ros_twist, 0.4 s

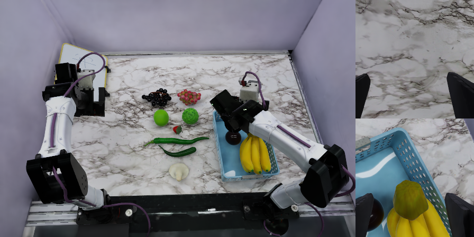R 295 -245 183, 62 -58 -53, -44 -81 38, 81. L 333 356 173, 45 -2 -89, -3 -100 1, 89. Camera -145 47 964, 49 -2 -87, -3 -100 0

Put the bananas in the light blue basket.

right_twist: {linear: {x: 0.000, y: 0.002, z: 0.002}, angular: {x: 0.00, y: 0.00, z: 0.00}}
right_gripper: {position: 0.082}
left_twist: {linear: {x: 0.000, y: 0.000, z: 0.000}, angular: {x: 0.00, y: 0.00, z: 0.00}}
left_gripper: {position: 0.089}
